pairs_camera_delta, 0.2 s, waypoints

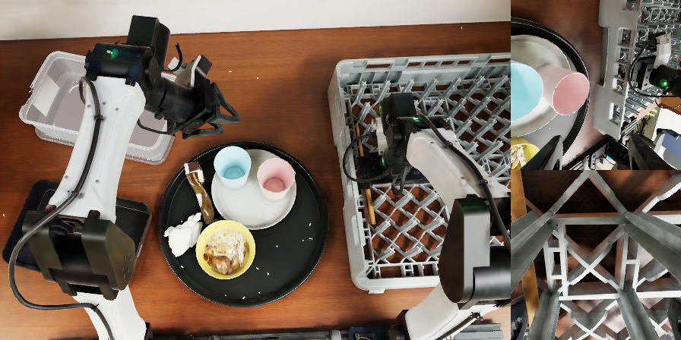R 282 19 910, 12 31 94, 99 -11 -9, 90. L -53 -84 748, 70 23 67, 70 -35 -62, 43. Camera 902, 0 -36 -93

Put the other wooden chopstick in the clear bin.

R: position x=+16 y=-47 z=-33 rotation rx=+2.2 ry=+10.8 rz=-2.7 grip=-1 | L: position x=+0 y=+1 z=+1 rotation rx=-0.4 ry=-0.1 rz=-0.1 grip=+1
